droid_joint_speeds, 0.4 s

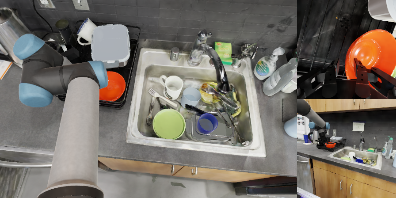R joints -169 -60 80 -110 -111 0, 662 171 89, 7 -35 -93, 18 -92 36, 30. Camera 285 -57 753, 45 0 -89, 0 -100 0

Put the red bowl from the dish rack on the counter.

[0.00, 0.00, 0.00, 0.00, 0.00, 0.00, 1.00]
